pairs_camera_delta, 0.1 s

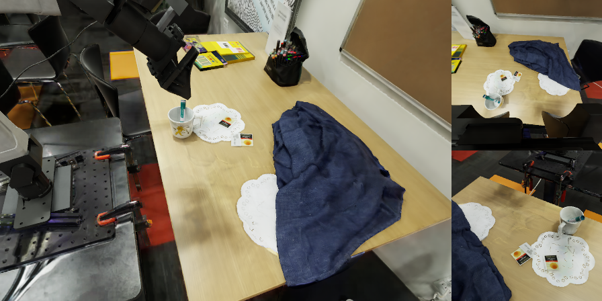R -106 -150 571, 60 28 75, 42 69 -59, 74. Camera 650, 9 -69 -72

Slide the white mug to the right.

position x=+6 y=-4 z=+77 rotation rx=-4.5 ry=-14.4 rz=-1.5
